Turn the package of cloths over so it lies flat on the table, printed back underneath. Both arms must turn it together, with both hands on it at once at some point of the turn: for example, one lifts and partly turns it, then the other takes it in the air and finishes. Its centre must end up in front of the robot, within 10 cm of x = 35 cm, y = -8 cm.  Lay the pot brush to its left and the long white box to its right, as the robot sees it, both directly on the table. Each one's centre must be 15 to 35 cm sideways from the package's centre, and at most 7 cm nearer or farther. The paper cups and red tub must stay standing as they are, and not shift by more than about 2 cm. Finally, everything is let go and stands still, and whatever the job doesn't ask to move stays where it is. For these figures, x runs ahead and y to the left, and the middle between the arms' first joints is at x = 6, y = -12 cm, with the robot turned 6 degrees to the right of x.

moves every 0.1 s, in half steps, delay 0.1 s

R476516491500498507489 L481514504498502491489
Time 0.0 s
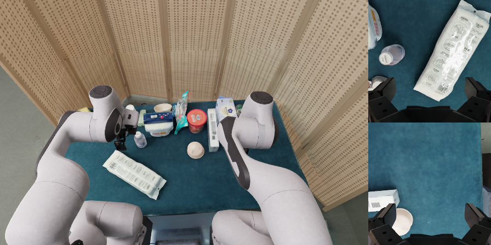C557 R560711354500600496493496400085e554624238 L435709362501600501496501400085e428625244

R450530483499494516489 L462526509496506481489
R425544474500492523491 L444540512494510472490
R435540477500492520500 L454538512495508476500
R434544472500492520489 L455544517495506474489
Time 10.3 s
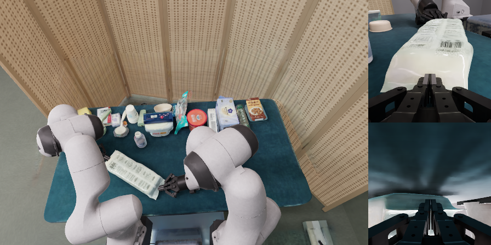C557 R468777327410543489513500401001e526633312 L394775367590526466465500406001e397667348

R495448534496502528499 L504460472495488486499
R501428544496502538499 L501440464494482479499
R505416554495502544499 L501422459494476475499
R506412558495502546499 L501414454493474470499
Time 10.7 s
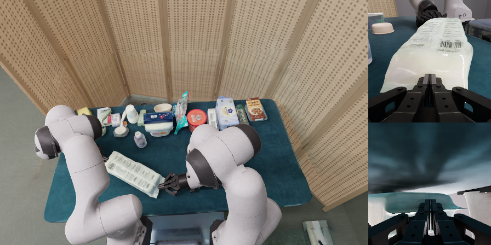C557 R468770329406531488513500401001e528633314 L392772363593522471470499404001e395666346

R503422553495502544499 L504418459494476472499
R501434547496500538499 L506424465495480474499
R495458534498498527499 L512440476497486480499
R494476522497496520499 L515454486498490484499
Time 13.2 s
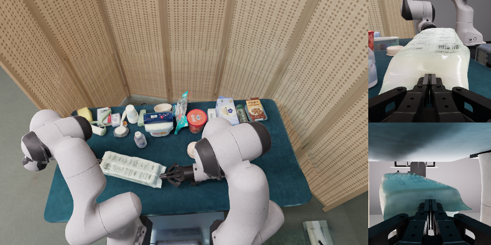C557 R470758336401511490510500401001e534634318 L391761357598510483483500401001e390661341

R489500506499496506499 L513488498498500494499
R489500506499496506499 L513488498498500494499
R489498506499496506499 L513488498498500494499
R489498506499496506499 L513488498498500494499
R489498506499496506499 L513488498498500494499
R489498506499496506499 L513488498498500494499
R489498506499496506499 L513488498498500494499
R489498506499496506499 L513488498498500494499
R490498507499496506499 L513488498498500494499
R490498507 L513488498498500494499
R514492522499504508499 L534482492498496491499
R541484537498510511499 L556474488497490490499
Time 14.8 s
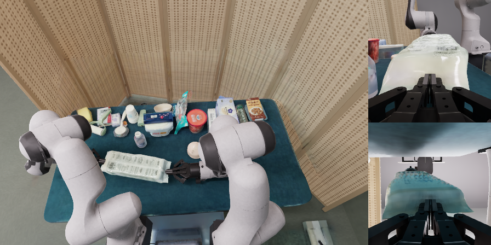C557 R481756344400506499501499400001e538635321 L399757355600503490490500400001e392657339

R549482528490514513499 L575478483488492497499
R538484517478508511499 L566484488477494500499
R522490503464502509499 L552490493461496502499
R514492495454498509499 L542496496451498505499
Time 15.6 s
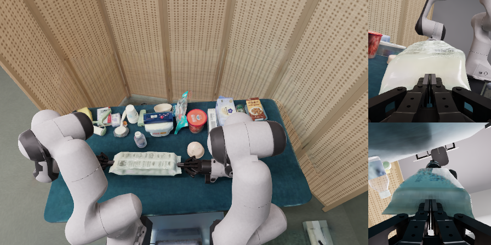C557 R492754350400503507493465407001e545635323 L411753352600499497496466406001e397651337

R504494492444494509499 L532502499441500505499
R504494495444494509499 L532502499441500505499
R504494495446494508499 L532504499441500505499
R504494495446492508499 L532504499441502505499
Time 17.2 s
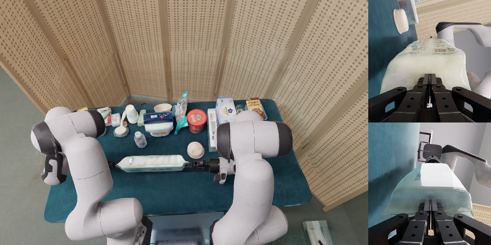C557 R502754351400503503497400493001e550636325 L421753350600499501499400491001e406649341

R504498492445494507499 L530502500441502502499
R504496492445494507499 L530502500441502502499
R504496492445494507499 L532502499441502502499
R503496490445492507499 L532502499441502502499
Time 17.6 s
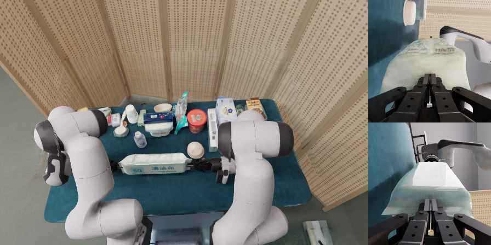C557 R505754351400503502497402521001e551636326 L423753349600499502499402520001e409649342

R503496490443492508499 L532502499441502502499
R503496490443492508499 L532500499441502502499
R504496489443494508499 L530500500443502501499
R504496489445494507499 L530500500443502501499
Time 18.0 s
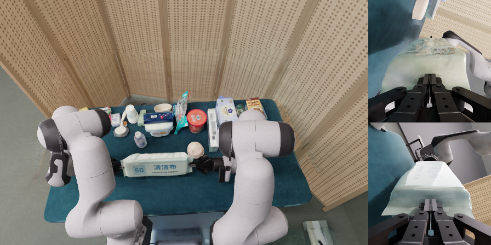C557 R507754351400503501498412548001e552637326 L426753348600500503498412547001e411649342

R504494489445494507499 L530500500443502501499
R504494489445494507499 L530500500443502501499
R504494492445494507499 L530500500442502499499
R503494490443494508499 L530500500442502499499
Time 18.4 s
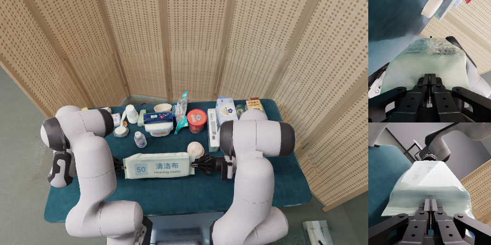C557 R510754351400503501498426568001e552637327 L428754348600500504497426567001e413649343

R504494489443492508499 L530500500442502499499
R504494489443492508499e508512514 L530500500442502499499
R504494489445492507499e507512512 L530500500442502499499
R504494489445494507499 L528500501442502499499
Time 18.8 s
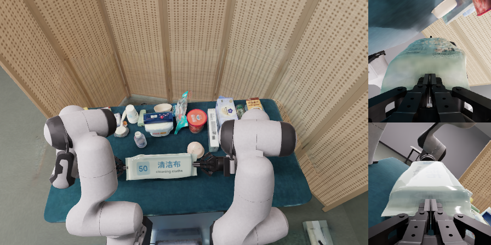C557 R512754352400503499498448586001e553638328 L431754347600500505496448585001e416648343

R503494490445494507499 L527498502442502499499
R502494489444494505499 L527498502442502499499
R502494489442494506499 L527498502443502498499
R502494489442494506499 L527498502443502498499
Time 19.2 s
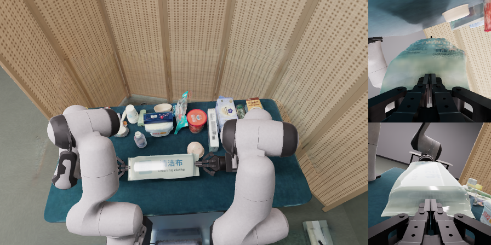C557 R515754352400503498498474597001e555638328 L433754346600500506494474596001e419648344

R499508488454494502499 L525514504452502506499
R496524488464494499499 L522528503462502516499
R492548486478494494499 L516552505476502528499
R489566486487494490499 L514566505485502539499
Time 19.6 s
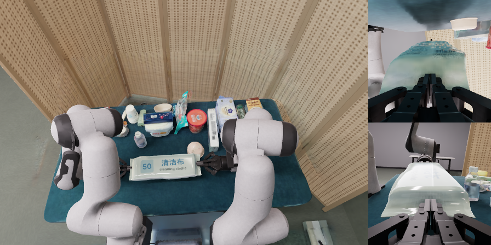C557 R517756352400505498498497600001e555640330 L435757346600506507494497600001e423648344

R486580485495494486499 L512574506490502543499
R482586489498494484499 L509572508492502546499
R478582491499496486499 L506562511495502539499
R476576495502498489499 L504554512496502531499
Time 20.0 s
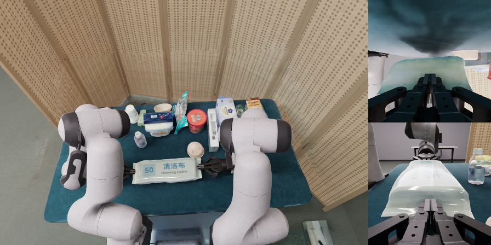C557 R518766351401513496496501600001e553644333 L436769345596528505495499600001e429646343

R476568495502498493499 L502544513497500522499
R476560495e484542532 L502540513496500518499
R478546497503498498499e489534526 L505528514497500512499
R490534497 L497518512498502507499
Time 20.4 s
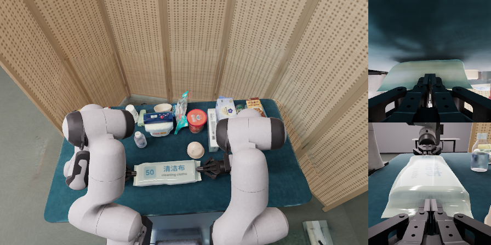C557 R518772351401516495495501600001e552647336 L436775345592538506494499600001e432645343

R499530498 L491508514
R506530498 L485506514
R506530498 L485506514
R510528497 L480506513
R516528498 L472504513
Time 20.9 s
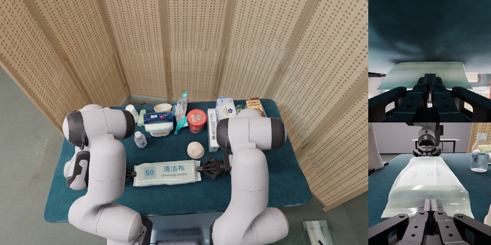C557 R518772351401516495496501600001e552648337 L435775345592538506494500600001e432645343

R520526497 L468502514
R525524496 L462502513
R522522493 L464502512
R518520491 L467502513498504504499
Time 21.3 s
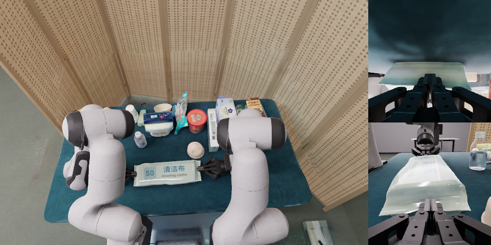C557 R519774352402517496496501600001e553648337 L435775345592538507493500600001e432645343

R516516491 L467502513498506504499
R514514489 L470502513498506504499
R513512490 L470502513498506504499
R513512490 L470502513498506504499
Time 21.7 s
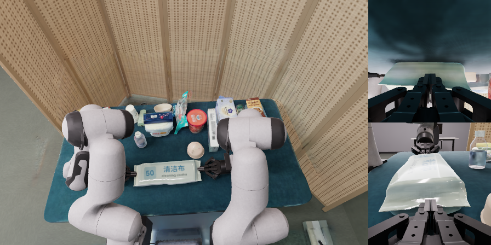C557 R519774352402517496496500600001e553649338 L434775345592538507493499600001e431645343

R512512493 L471502512
R511510494 L479504508
R506506498 L488504501
L498506497
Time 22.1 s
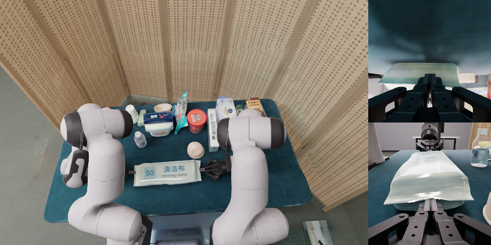C557 R521776351402518495495500600001e553650338 L430775347592540505495499600001e430645343

R498496501 L502506493
R497494502 L504506495
R497494500 L504506495
R497494500 L504506495
R497494500 L505504496
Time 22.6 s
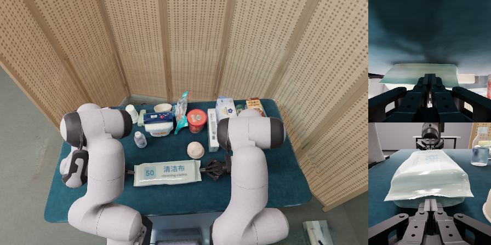C557 R521776351402518495495500600001e553651339 L430775347592540505495500600001e430646343

R497494500 L504502499
R497496500 L503502500
hold
hold
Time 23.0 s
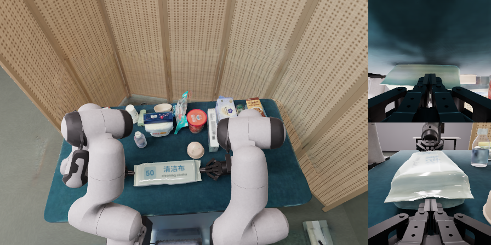C557 R521776351402517495495500600001e553650338 L431775346592540504495501600001e431645343

hold
R517466510499500486499 L482470509501500514499
R536436518500500470499 L464440515500500530499
R550414530502500456499 L452414526500500540499
R549394535507500450499 L459390539504500542499
R535400539515490456514 L479396551516508531514
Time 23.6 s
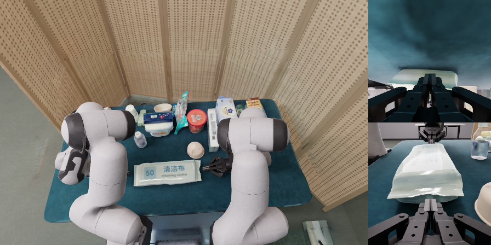C557 R529770355406534492492500600001e553640329 L420771348581558499499503600001e434637333

R522418536522480466509 L495414556526516518500
R515444534525472471516 L501438557530524510506
R518472534524468472505 L492458556530530510494
R522486539524466472517 L482468559530536513500
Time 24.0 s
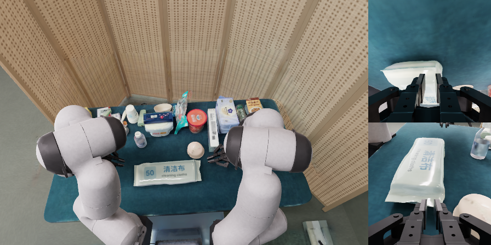C557 R533759360413548487480491598015e554627313 L418761356575566499508492599011e433625317

R524490545524464472509 L475472564531540514500
R526488551525464471517 L472474566530542517507
R527484552528462471509 L472474566530542517507
R524480552530462473517 L472474566530542517510
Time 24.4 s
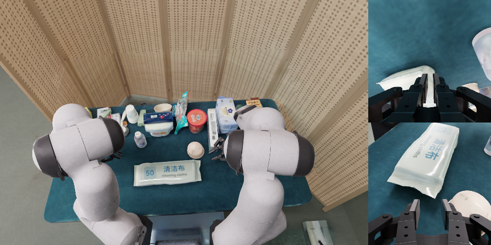C557 R537757366426563477458483589036e554625309 L413757367568573495530478593015e433624315

R523478550531462474509 L471472565530540517500
R520480550531462474516 L471472565530540517506
R519482548532462476508 L468474564530540517500
R515486546530462477516 L470474563530542517506
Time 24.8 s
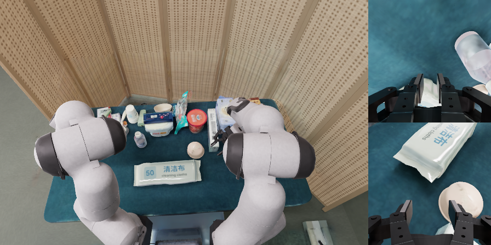C557 R541754373440575473438478575053e553624307 L409754377560580494550468581021e434625316

R512490546530462477509 L468474564530542517500
R507494545529462475509 L468476564529542518507
R504496545531462474500 L467478565529542518500
R498498544529460475500 L467486570529540518507
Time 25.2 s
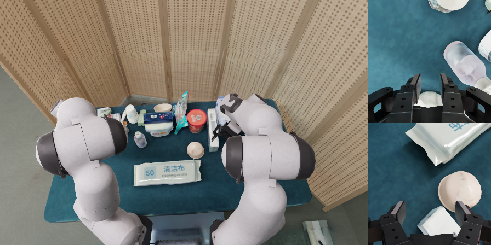C557 R545753380456586473422478558063e551623305 L405751387551586496568462563028e434625316

R494500542530460477500 L469494571528540517500
R493504540530460477500 L468504574526540518500
R491506542530460477500 L467514580526540521500
R489508538530460477500 L471524587526540521500
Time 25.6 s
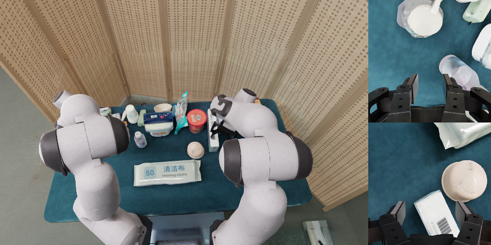C557 R545754386474594479409483538063e549623304 L402749398543590500582461541032e436626319

R487510535529460478500 L477530595527540520500
R486508521522472486500 L481526572520528513500
R488510517520476487500 L483528570518524511500
R491510514519476488500 L483526568517522510500
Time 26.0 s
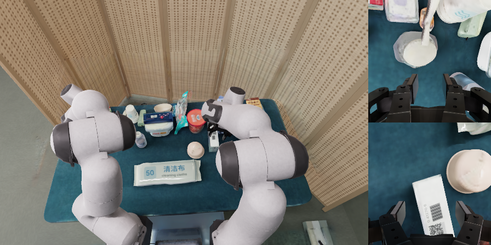C557 R544755391486598486403489521063e547623304 L401753408535593502591465523032e438630325

R494510515519476488500 L483524568519522508500
R490506507514482492500 L487516552515514506500
R489506506512486493500 L488514547514512505500
R489506506511488494500 L487512542512510503500
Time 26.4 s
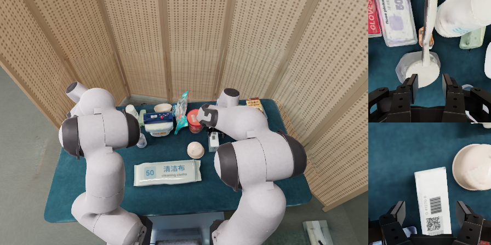C557 R544756394494599492401494509063e546623304 L400756416531595505594469510032e440634330

R490506507511488494500 L489510541512510503500
R491506504511488494500 L489508538511508502500
R491506504509490496500 L489508536511508502500
R491506504509490496500 L491506534511506502500
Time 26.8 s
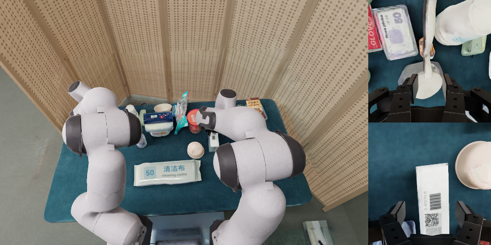C557 R544756395497600496400498503063e546623303 L400758420529595508595471504032e440636332

R492506503508492497500 L490506533510506503500
R492506503508492497500 L490506533510506503500
R491506502508492497500 L492504529508504501500
R493506500506494498500 L490504523507502500500
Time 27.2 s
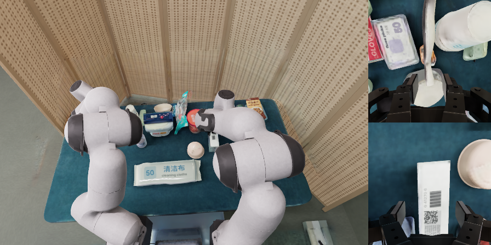C557 R544756396500600498400500500063e546623303 L400759423527596509596473499032e441637333

R492506499 L490502517
R493504498 L491500514
R493504498 L491498514
R493504498 L492498513
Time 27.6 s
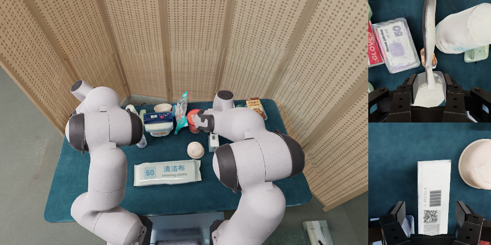C557 R543757397500600499400500498063e545623303 L399759424527596510596473498032e441637334

R493504498 L493498510
R495502496 L495500506
R496500498 L498500504
hold
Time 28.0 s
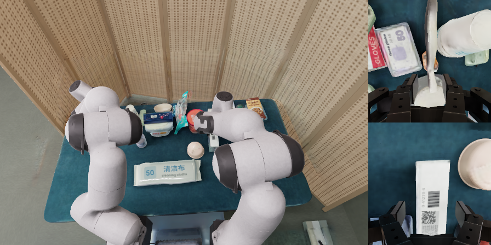C557 R543757396500600500400500498063e545623303 L398759425528595512596472498032e440638335

hold
hold
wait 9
R498524497 L510522503500498500500
R496542495 L515538506499494498500
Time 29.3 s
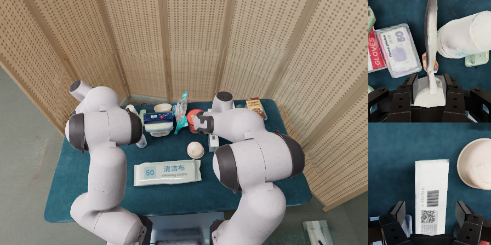C557 R543757396500600500400500497063e545623303 L398759426528595512596472498032e440638335

R495546496 L515542506
R497556502 L514550505
R499558508 L509546506
R502558513 L506540508
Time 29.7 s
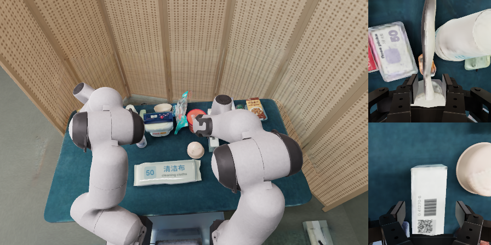C557 R541762394500600500400500498063e544624305 L401765426529595512596471501032e441641337

R505554514 L504532509
R505548514 L502526509
R504542515 L502522509
R504538515 L502520509
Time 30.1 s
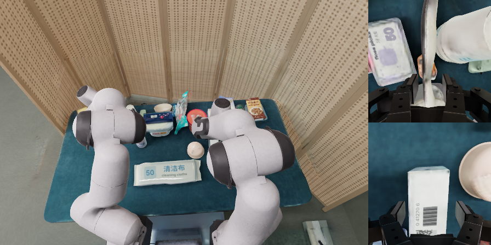C557 R542767394500600500400500498063e542626308 L403770426529595511596471502032e442643340

R502534516 L502518509
R503534518 L502516509
R503532518 L502514509
R503528518 L500510507
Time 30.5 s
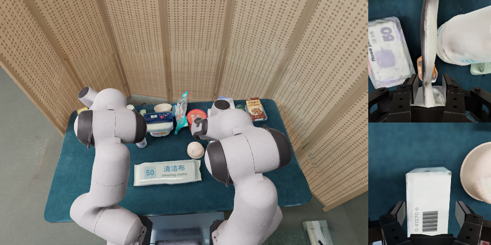C557 R541769394500600500400500498063e541627309 L403772427529595511596471502032e442644341

R503524518 L499506508
R503522518 L498504507
R502520519 L498502507
R503518518 L498502507
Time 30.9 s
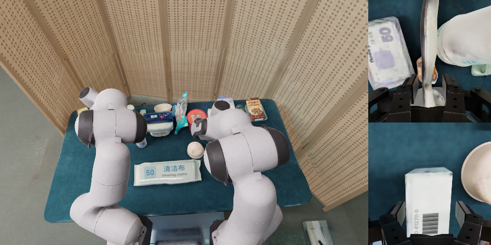C557 R542770394500600500400500498063e540628311 L403773427528595511596471502032e442645341

R502514513 L499502506
R502508509 L499502506
R500502503
hold
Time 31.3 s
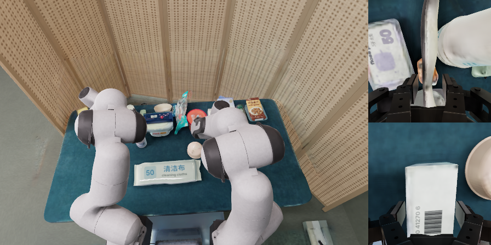C557 R542773396500600500400500498063e539629313 L403773427528595512596471501032e442645341

R498494497
R498494497
R498494497
R498494497
R498494497
R498494497
R499494496
R499494496
R499494496
R501496494
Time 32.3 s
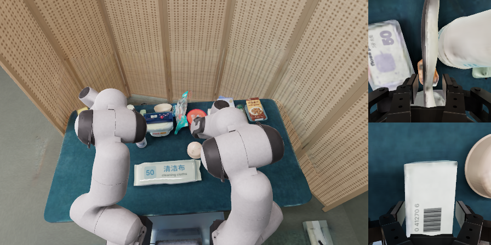C557 R542772397500600500400500498063e538629313 L403773428528595512596471501032e442645341

R500498493498502501460 L500498500500500500469
R501500492498502501460 L500498500500500500469
R502500493498502501460 L499498498500500500470
R502500496500500500460 L500498497500500500485
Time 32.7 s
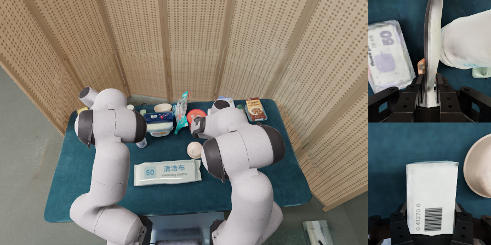C557 R542772396500600500400500498043e539629312 L403773428528595512596471501011e442645341

R502500496500500500460 L500496497500500500492
R500500497500500500460 L500496497500500500492
R502494499500498500460 L499484496500500500492
R502488499500494500490 L497472492
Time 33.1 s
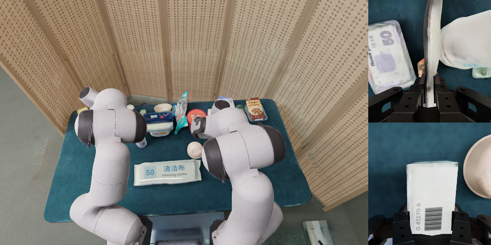C557 R542772396499600500400500498040e539629312 L403773428528595512596471501008e442645341

R502482499500492500490 L496460488
R501476502500490500490 L496448485
R503476490499492498490 L498436477
R505478484499492498490 L499430468
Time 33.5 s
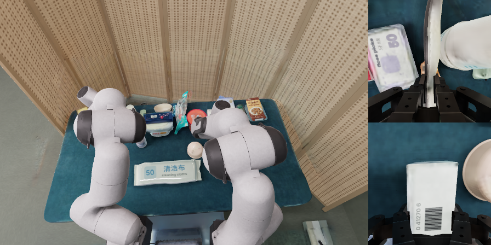C557 R541771395499600499400498496040e540628311 L401769429528595514596472501008e441643340

R507482480498494497490 L503436460
R508484481498494497490 L506442455495500496492
R506486485499494496490 L509452456493500498492
R506486491499496496490 L510458457493498498492
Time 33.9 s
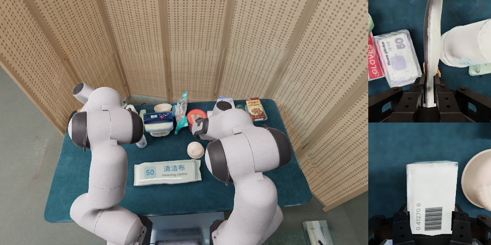C557 R542770391498600498400498495040e541627309 L399763428527595515596473499008e440640337

R504488495501496494490 L511464459493498498492
R504488495501496494490 L513466460492498496492
R504488495501496494490 L511468462492500496492
R504488495501496494490 L511468462492500496492
